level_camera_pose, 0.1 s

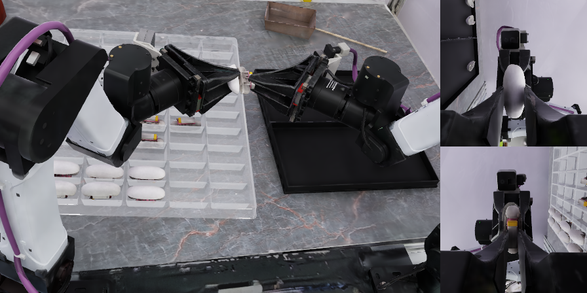R 146 534 585, -88 2 47, 1 100 -3, 12. L 98 533 581, 74 2 67, 1 -100 2, 22. Camera 713, 12 77 63, 99 -16 0
R537634396412502547501600497012 L524633395574502567501400502022

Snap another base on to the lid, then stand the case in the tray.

R534633393409502541501600498000 L528633392578501562500400502000
